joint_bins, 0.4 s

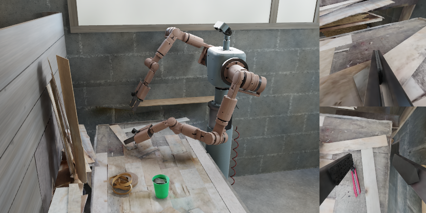R joints 21 100 98 71 -23 10 23, 597 -152 166, 50 9 -86, 18 -98 0, 82. L joints -106 -89 148 -79 38 47 -62, 647 133 36, 85 -22 -48, -27 -96 -4, 0. Camera 600 1777 870, -9 -93 -34, -100 10 0

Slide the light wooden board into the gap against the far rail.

128 128 128 128 128 128 128 255 154 99 134 131 193 143 99 0
